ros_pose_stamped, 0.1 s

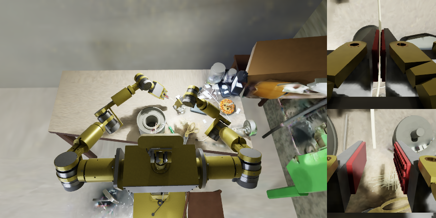R 488 -134 171, 22 15 -96, 55 -83 0, 29. L 585 -61 147, 13 -52 -85, 83 -42 38, 1. Camera -164 9 1372, 47 -3 -88, -3 -100 2
right_pose: {position: {x: 0.4884, y: -0.1341, z: 0.1708}, orientation: {x: -0.948, y: -0.286, z: -0.129, w: 0.041}}
right_gripper: {position: 0.0289}
left_pose: {position: {x: 0.5846, y: -0.0610, z: 0.1466}, orientation: {x: 0.838, y: 0.471, z: -0.075, w: 0.266}}
left_gripper: {position: 0.0015}

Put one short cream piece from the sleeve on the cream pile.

right_pose: {position: {x: 0.5103, y: -0.1193, z: 0.1936}, orientation: {x: -0.949, y: -0.286, z: -0.127, w: 0.041}}
right_gripper: {position: 0.0299}
left_pose: {position: {x: 0.5846, y: -0.0609, z: 0.1465}, orientation: {x: 0.838, y: 0.471, z: -0.075, w: 0.266}}
left_gripper: {position: 0.0000}
